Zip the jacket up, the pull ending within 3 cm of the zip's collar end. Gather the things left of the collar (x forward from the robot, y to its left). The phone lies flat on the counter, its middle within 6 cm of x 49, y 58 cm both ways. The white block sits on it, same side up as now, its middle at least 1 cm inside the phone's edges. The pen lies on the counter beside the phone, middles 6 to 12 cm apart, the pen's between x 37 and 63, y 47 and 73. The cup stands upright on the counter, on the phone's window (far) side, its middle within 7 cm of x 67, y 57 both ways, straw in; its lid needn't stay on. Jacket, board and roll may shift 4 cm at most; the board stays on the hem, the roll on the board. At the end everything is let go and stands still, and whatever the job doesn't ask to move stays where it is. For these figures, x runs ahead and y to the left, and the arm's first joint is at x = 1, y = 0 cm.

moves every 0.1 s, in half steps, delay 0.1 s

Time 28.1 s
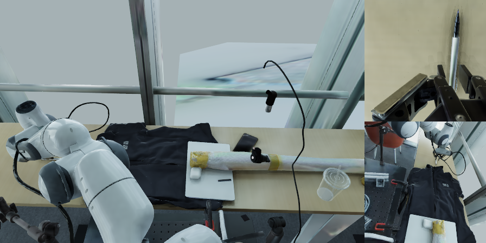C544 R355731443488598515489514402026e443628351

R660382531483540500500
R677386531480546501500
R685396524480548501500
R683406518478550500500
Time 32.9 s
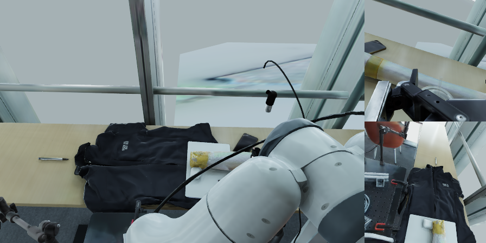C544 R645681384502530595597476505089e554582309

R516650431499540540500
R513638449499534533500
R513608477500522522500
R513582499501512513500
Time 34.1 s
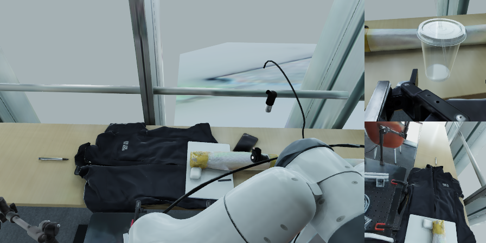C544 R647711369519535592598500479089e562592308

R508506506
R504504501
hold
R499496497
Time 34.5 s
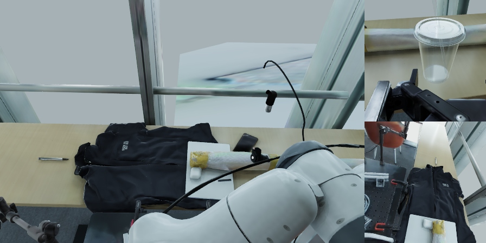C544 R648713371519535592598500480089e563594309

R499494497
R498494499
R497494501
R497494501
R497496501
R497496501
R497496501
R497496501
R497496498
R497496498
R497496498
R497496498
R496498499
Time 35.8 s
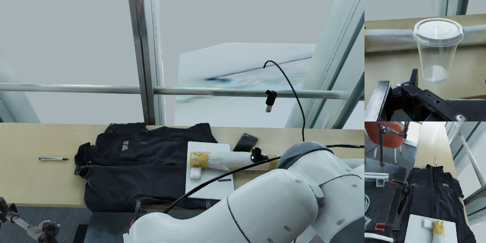C544 R649712371519534592598500479089e563594309

R496498499
R496500499
R496500499
R502508516496498502500
R509518533491494503500
R513528552486490503500
R519538568481488504500
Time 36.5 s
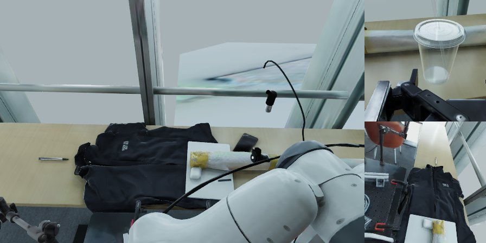C544 R648712372518535592598501480089e562594310

R522548578482488502500
R524558579484490502500
R525564577488494499500
R525568573493496500500
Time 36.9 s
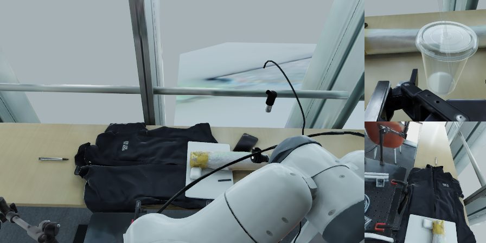C544 R649715384513542590599501485089e562598315

R527566567496498499500
R529560563
R526552554
R523544547
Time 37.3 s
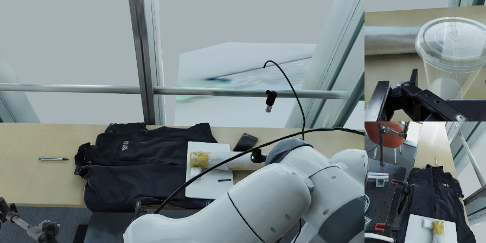C544 R649720392512543590599502486089e563603319

R519538537
R516532530
R514528522
R512524518
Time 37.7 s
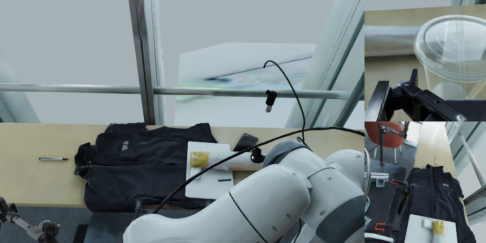C544 R650723396511543590599502486089e563606320

R511524512
R511522512
R509522511
R509522511
R509522511
R510522510
R510524510497500498460
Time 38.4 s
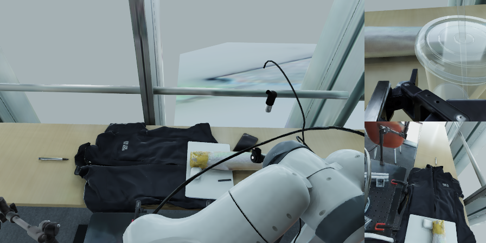C544 R649723397512543590599502486089e563607321

R509522511497500498460
R509516508497500498460
R507510504498500499460
R503510499498500499460
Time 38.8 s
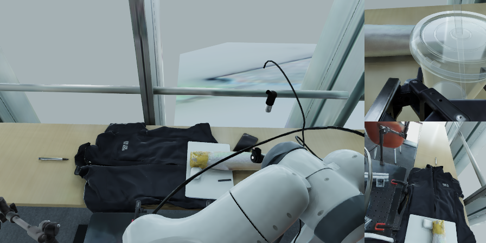C544 R650724398512543589599501486075e563609321

R502512497497500501460
R501512496
R501512496
R499512494
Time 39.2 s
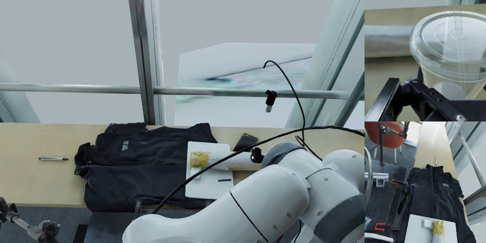C544 R651724399512543589599501486075e563609322

R499510494
R498494496500498500490
R498478499
R496448499500494500490
R494418501500492500490
R487360508500486500490
R477310513501482503490
R459278518501480503490
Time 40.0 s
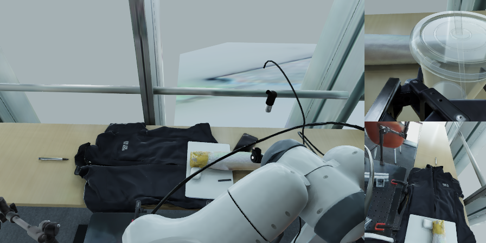C544 R653713401510543590599499489075e561603321

R442264518499480504490
R422268519499480504490
R410276519498480506490
R399286521500480507490
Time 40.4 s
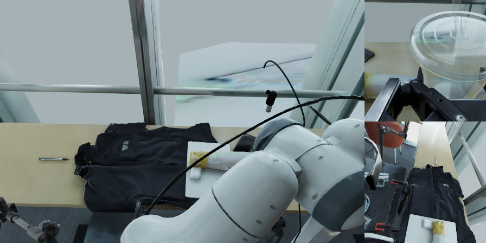C544 R651680408503543590600498497075e553586320

R393292522500480507490
R387300525498480506490
R381304526498480506490
R373310527498480506490
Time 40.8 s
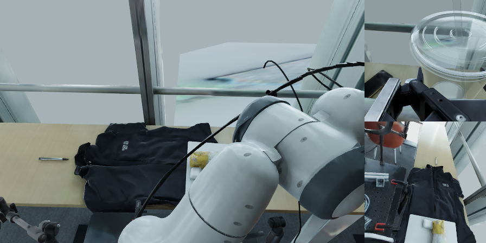C544 R641650416496542591600498505075e542572318

R367316528498480506490
R358326531498480506490
R351334531497478505490
R341346535496478507490
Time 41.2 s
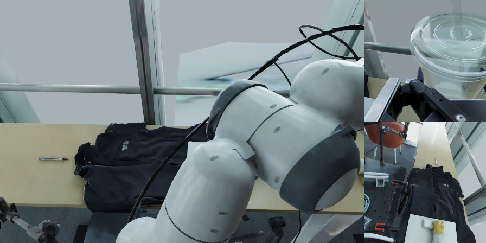C544 R626622426488541590599498514075e530563315

R333356536496476507490
R324370538497476505490
R319382539495474504490
R309398539495474504490
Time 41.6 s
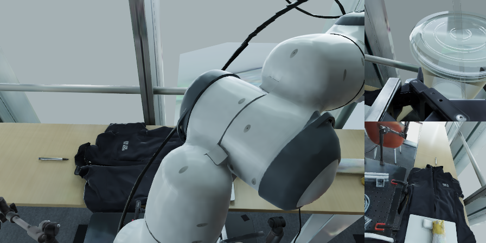C544 R605599437479541589597499524075e520557312

R303412538495474504490
R295432535493474503490
R292448533493474503490
R288470530494474501490
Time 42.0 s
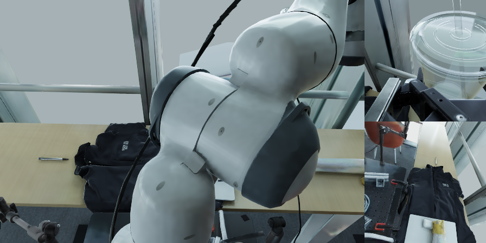C544 R580586448469540586594500534075e512554310

R288486528493476500490
R288506523493478500490
R288520520494478498490
R291536515494478498490
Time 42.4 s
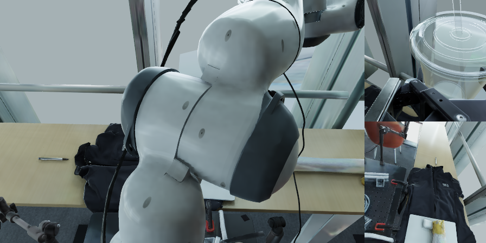C544 R549582458457540581589501546075e505552308

R295548510494478498490
R298560505494480498490
R299568504497482498490
R304578500498482499490
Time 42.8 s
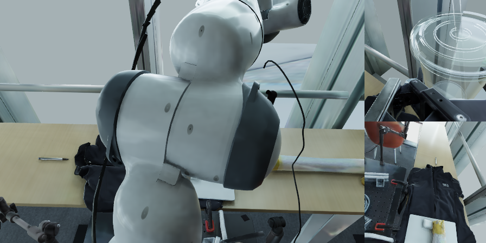C544 R519588465449542575583502556075e500551308

R308586495499480497490
R314596492501480496490
R319604493501482496490
R323612493501482496490
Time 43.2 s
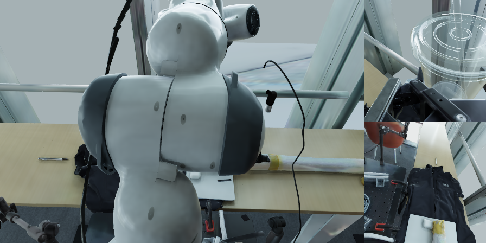C544 R489599469442542570578503563075e496551310

R326618496501482496490
R330622494501484496490
R335624494502484494490
R336628492502484494490
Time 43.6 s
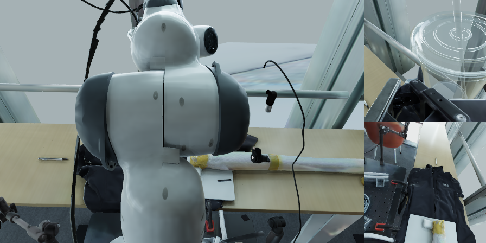C544 R461616471437542565573504568075e494553317

R337628491503484495490
R340628493503486495490
R342626497505486496490
R342626501505486496490
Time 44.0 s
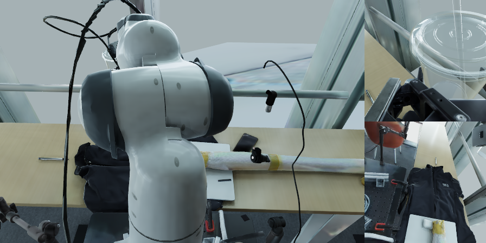C544 R435636469433543561569504573075e491558327

R342626501505488496490
R341628503507490497490
R341628503507490497490
R341626503507490497490
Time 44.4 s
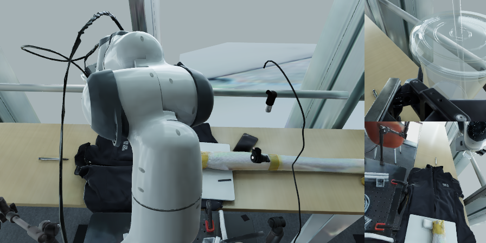C544 R411656467430544557565504576075e486568340

R340624505507492497490
R338620504507494497490
R335618504508496496490
R335612504509496497490
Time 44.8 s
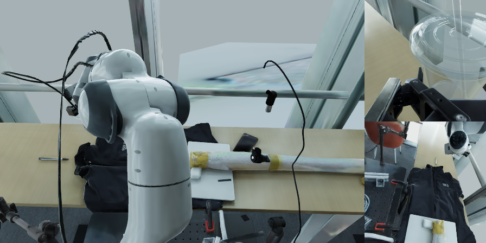C544 R387677465428544554562506578075e476583352

R332606505511498495490
R345584508511500495490
R358566510511500495490
R388536516509502497490
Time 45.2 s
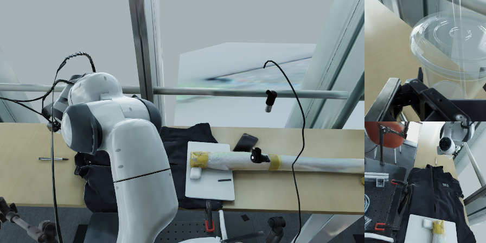C544 R363695461428544553561505579075e461600357

R416514520509502497490
R453496526509504497490
R476484528508502498490
R490478525507502500490
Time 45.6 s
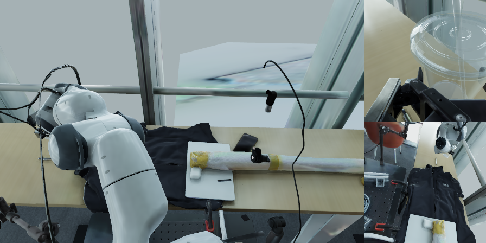C544 R350701461428545554561504579075e452612356

R497476519507500500490
R495478514506500499490
R494478508
R494482505
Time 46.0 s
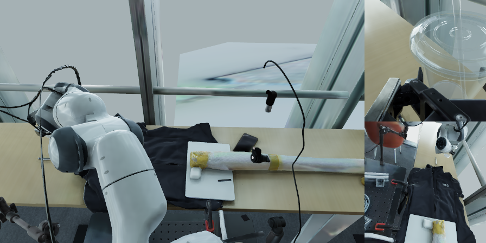C544 R350700463429543555563503578075e451614356

R493488500
R495494497
R498498496
hold
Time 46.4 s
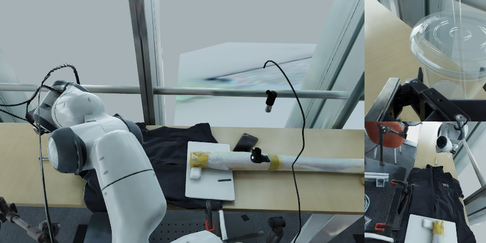C544 R349698464429543556562502578075e450614356

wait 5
R501508498
R501516498
R501542498
R499566497
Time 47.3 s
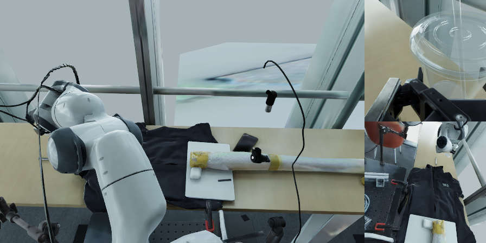C544 R350699464429544556562501578075e450616356

R497592498
R493604503
R491596506503500507490
R490584510503502507490
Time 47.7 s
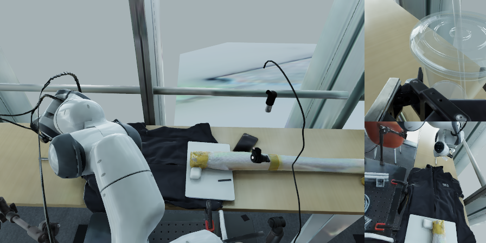C544 R351713462429546554561501579075e449622356

R491560513503502507490
R490542515505502506490
R487528515505502506490
R488520514504502505490
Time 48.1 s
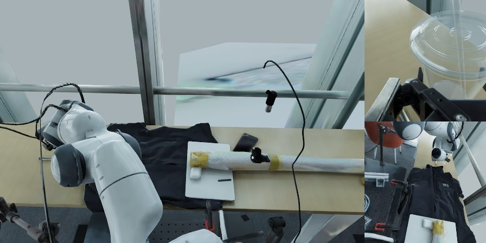C544 R351722462430546554561501579075e448629356

R489516512503502507490
R490514510503502507490
R493510510501502506490
R493508510501502506490
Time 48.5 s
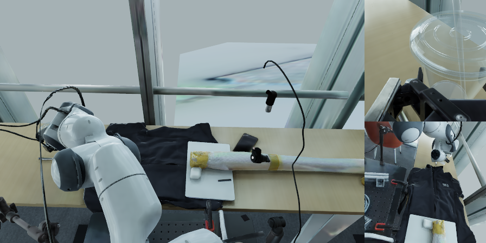C544 R350724462430545555561500579075e447632355

R493504510501502506490
R494504508501500506490
R496504507
R496504507
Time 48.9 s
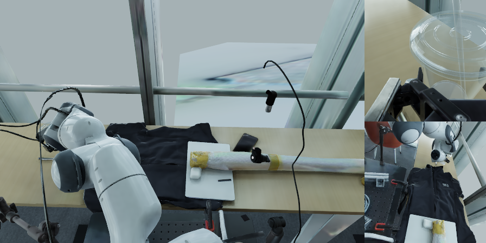C544 R350724463430545555561500579075e447633355

R494504505500502507490
R495504504
R498502503
hold
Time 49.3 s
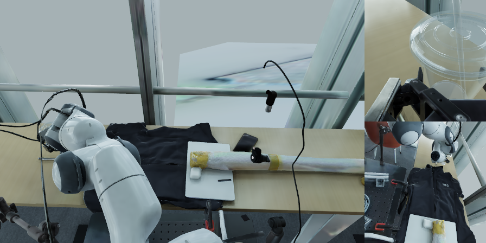C544 R350725463429543555561501579075e447635355

R499496502
R500496500
hold
hold
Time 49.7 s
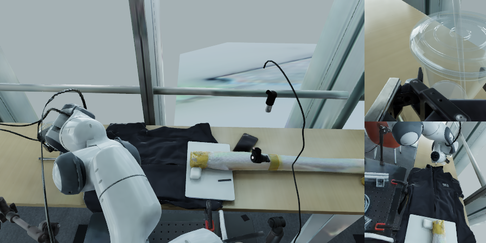C544 R350725464429542556562502578075e447635355

hold
hold
R501498498501498498515
R501498498501498498515
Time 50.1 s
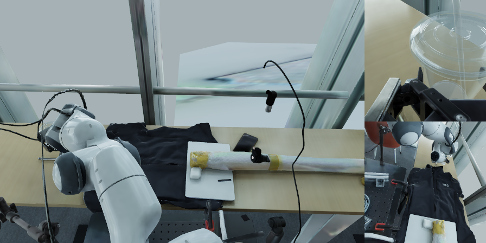C544 R350725464429542556562502578075e447635355

R507496493501498498515
R512492489501498498508
R529480479
R546470468501498496500
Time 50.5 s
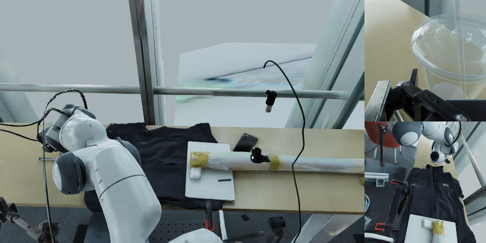C544 R350725463429542556563501578089e448632355

R584442458504500491500
R614416447508498484500
R646392445513496477500
R668378445516492472500
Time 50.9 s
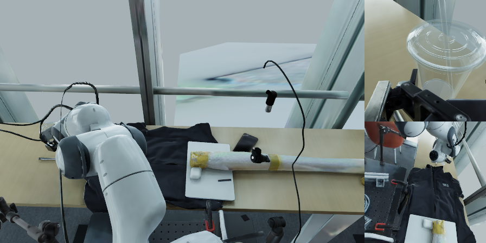C544 R360717462431541560564494577089e454617357

R683378448518488466500
R691384451520486463500
R696406454523482460500
R696428457522478457500
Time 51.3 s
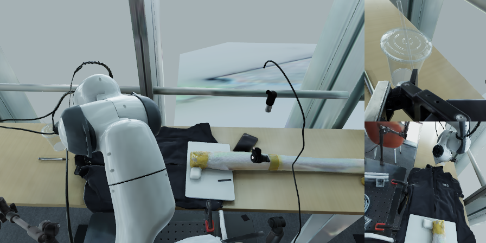C544 R382701463436545563560477577089e463595355

R697452460520476456500
R693468465520474456500
R691482468516474455500
R689490471514474454500
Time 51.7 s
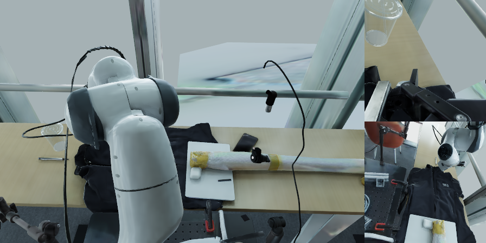C544 R416693464443553563543454578089e474580349

R688496473513472453500
R685502473511472452500
R682508474508472452500
R681514473507474454500
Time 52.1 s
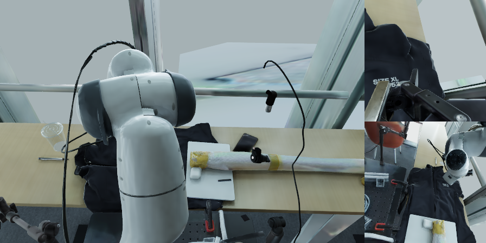C544 R446693466451562561521440578089e481575347

R679520474504474452500
R679524474501474452500
R678528473499472451500
R678532473499472451500
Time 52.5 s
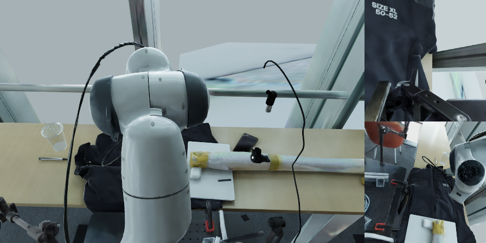C544 R475696466461572558497436577089e487574347

R679536472497472452500
R681544473495472451500
R679552474490472450500
R678558476489470449500
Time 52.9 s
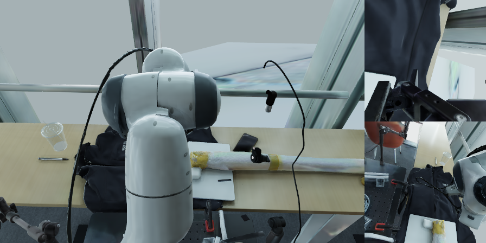C544 R500699464472579554475439576089e491575348

R678558480486468449500
R680560484486468449500
R683558484482466449500
R685558483480464448500
